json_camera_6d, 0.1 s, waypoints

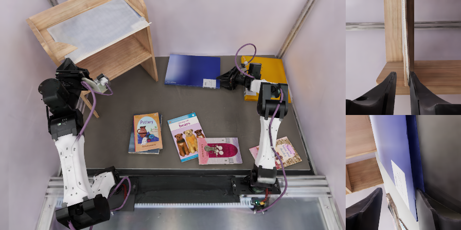R 260 -193 1153, -75 -28 60, 32 64 70, 40. L -351 -179 710, 5 -87 49, 5 49 87, 14. Camera 954, -4 -48 -87
{"right": {"position": [0.260, -0.193, 1.153], "rotation": [0.573, -0.720, 0.393, 0.320, 0.637, 0.701], "gripper": 0.040}, "left": {"position": [-0.351, -0.179, 0.710], "rotation": [0.998, 0.016, -0.063, 0.046, 0.494, 0.868], "gripper": 0.014}}

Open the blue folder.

{"right": {"position": [0.262, -0.193, 1.153], "rotation": [0.578, -0.718, 0.389, 0.327, 0.640, 0.696], "gripper": 0.040}, "left": {"position": [-0.351, -0.179, 0.710], "rotation": [0.998, 0.013, -0.059, 0.045, 0.499, 0.865], "gripper": 0.030}}
